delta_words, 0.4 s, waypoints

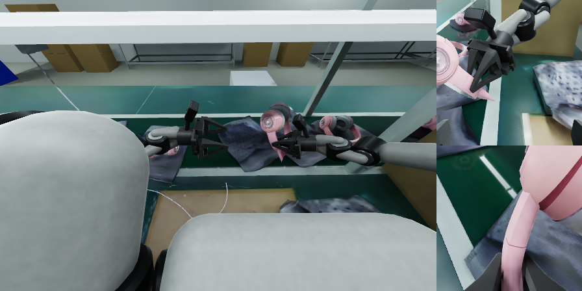R 224 389 383, -79 43 43, 48 1 88, 13. L 16 287 308, 100 5 0, 0 -2 -100, 79. Base. Camera 552, 0 72 69, 100 0 0

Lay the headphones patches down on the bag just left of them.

R left 39 up 13 near 45 tipaway 14 ccw 18 tipleft 9 close 13 L right 0 tipaway 0 open 1
